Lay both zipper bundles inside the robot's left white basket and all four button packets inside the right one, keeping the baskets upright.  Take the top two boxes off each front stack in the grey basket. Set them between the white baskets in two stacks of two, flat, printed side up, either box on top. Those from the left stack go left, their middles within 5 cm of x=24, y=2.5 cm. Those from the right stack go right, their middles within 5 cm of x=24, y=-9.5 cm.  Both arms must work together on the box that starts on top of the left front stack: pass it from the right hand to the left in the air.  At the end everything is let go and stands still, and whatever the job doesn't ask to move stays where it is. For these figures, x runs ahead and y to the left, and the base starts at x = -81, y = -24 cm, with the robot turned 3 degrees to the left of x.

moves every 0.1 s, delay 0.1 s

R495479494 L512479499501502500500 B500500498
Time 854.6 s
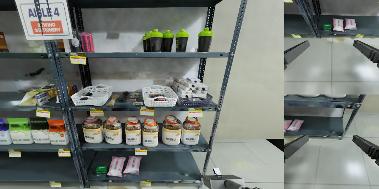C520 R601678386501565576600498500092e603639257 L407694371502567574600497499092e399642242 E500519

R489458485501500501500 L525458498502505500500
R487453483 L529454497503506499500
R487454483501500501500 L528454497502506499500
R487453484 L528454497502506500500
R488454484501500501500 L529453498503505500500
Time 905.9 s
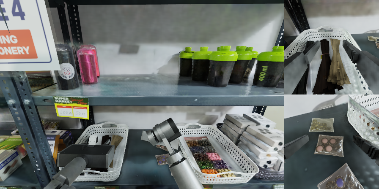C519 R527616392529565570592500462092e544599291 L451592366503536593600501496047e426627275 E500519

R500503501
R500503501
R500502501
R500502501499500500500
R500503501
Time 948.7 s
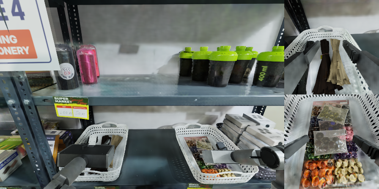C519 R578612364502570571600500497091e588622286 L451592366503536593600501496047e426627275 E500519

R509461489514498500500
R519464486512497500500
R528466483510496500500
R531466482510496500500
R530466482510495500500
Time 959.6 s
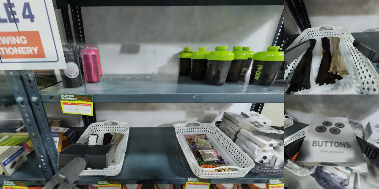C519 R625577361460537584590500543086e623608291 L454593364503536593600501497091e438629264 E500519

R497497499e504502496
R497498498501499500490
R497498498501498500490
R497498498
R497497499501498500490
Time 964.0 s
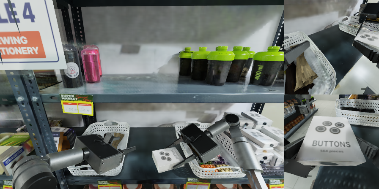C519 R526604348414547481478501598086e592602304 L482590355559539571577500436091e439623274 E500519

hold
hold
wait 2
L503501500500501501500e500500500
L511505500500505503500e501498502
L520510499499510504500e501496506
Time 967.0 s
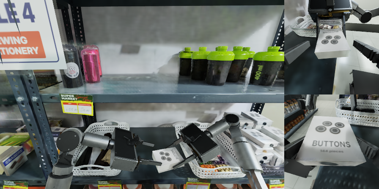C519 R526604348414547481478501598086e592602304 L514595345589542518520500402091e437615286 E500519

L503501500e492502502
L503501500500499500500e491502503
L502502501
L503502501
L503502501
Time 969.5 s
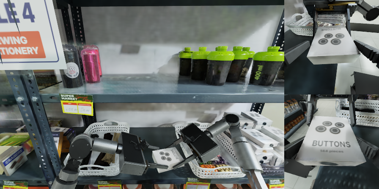C519 R526604348414547481478501598086e592602304 L520601347589542520522500402091e434618285 E500519

L502502500
L502502500
L502503500
L502504501
L502503501
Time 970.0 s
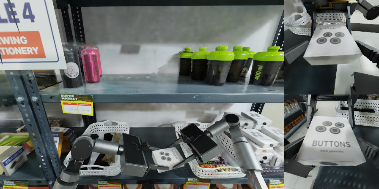C519 R526604348414547481478501598086e592602304 L521603347589542519521500402091e434618285 E500519

L501502500
hold
hold
hold
hold
L500500500500499500460
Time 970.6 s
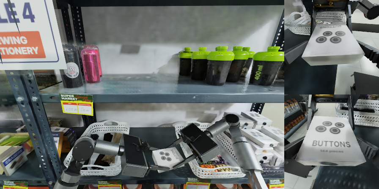C519 R526604348414547481478501598086e592602304 L521603347589542519521500402091e434619284 E500519

L500500500500499500460
L500500500500500501460
L500500500500500500460
L501500500500500500460
hold
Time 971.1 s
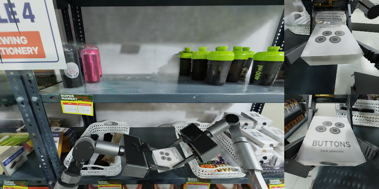C519 R526604348414547481479500598086e592602304 L521604347589542520522500402087e434619284 E500519

hold
hold
hold
R500500500500500500514
R500500500500500500506
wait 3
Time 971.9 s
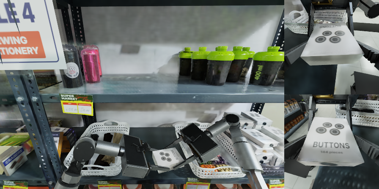C519 R526604348414547481478500598093e593602304 L521604347588543519522500402087e434619284 E500519

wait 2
R512489503500500504500
R525478506499501508500
R528477507499505509500
R527479507500509508500
R525482506499511506500
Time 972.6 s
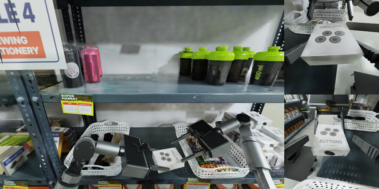C519 R536596351408537485484499599092e597602304 L521604347588543519522500402087e434619284 E500519

R523484506499511506500
R513492503500506503500
R503499500
hold
hold
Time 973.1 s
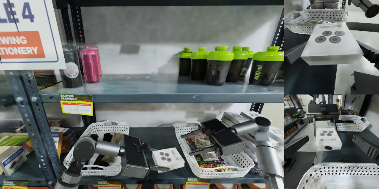C519 R544590353405531496496499600092e601605302 L521604347588543519522500402087e434619284 E500519

hold
L500501500e500501499
L499505500499497501490e501502496
L499511500499495503490e503505492
L499516500500493505490e504506489
L498517500500491505490e505508485
L497516500500490504490e506509482
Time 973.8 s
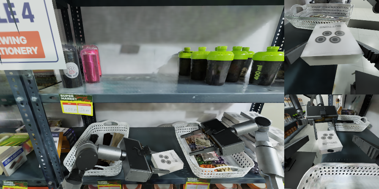C519 R544591353405531496496499600092e601605302 L521609347584547527530501405087e435621280 E500519

L495513499500488504490e506510480
L494510498501487503490e507509478
L492506498501487502490e508509476
L491501498501486500490e508508476
L490496497502486499490e507508476
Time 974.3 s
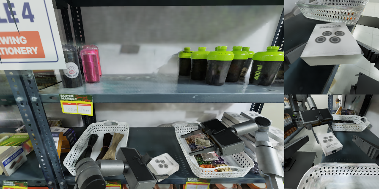C519 R544591353405531496496499600092e601605302 L518614347572551546552504415087e439626269 E500519

L488492496502486498490e507506476
L486490497501486496490e507505477
L486488497501488496490e506504479
L487488497501489496490e506502482
L488490497501491496490e504502484
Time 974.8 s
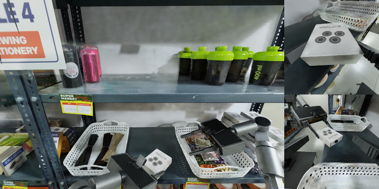C519 R544591353405531496496499600092e601605302 L511609345561546565572502431087e443629257 E500519

L491492497501494497490e503502488
L495495498501496498490e502501493
L498498500e500500498
hold
hold
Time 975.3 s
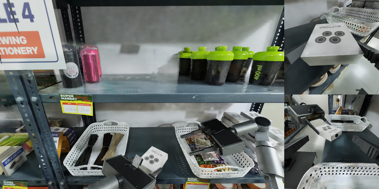C519 R544591353405531496496499600092e601605302 L508606344557542571578500437087e444629252 E500519

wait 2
L498503503499498500490e500500500
L493511510498491501490e501500498
L488517517497484501490e501500495
L486518519499481501490e501501494
L486514517502482501490e500501493
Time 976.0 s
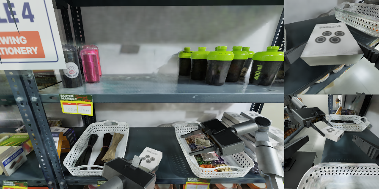C519 R544591353405531496496499600092e601605302 L504611350543545578588499452087e444630252 E500519

L489508512503486500490e500501494
L494503506502491500490e501500496
L498501502501497501490e501499499
hold
hold
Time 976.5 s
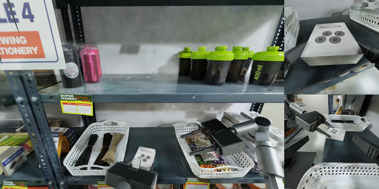C519 R544591353405531496496499600092e601605302 L500615354528543586595500469087e444630249 E500519

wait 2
L500501500
L500503500
L500504500
L500504500
L500503500
L500503500
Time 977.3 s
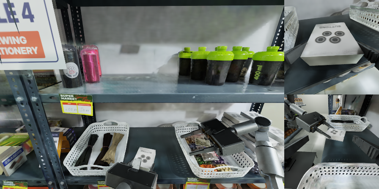C519 R544591353405531496496499600092e601605302 L500616354529542586595500468087e444630249 E500519

L500503500e502500492
L500504500e503499491
L500504500
L500503500
L500503500
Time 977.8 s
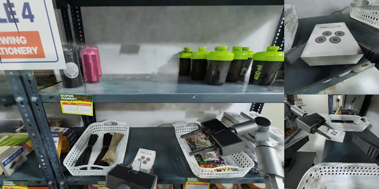C519 R544591353405531496496499600092e601605302 L500617354529542586595500468087e444631246 E500519

L500503500
L500504500
L500504500
L500503500
L500503500e503499493
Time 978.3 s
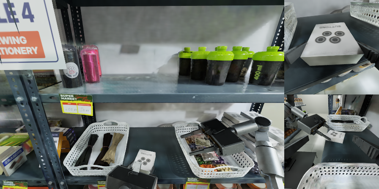C519 R544591353405531496496499600092e601605302 L500619354529542586595500468087e443631245 E500519

L500504500e503499492
L500504500
L500503500
L500503500
L500503500
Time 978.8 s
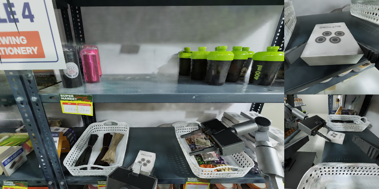C519 R544591353405531496496499600092e601605302 L500621354529542586595500468087e444631243 E500519

L500503500
L500504500
L500504500
L500500500
L500500500
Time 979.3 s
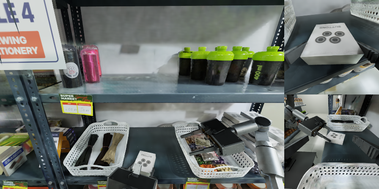C519 R544591353405531496496499600092e601605302 L501622354529541586595501468087e443632243 E500519

hold
hold
L500501500500500500514
L500500500500500500505
hold
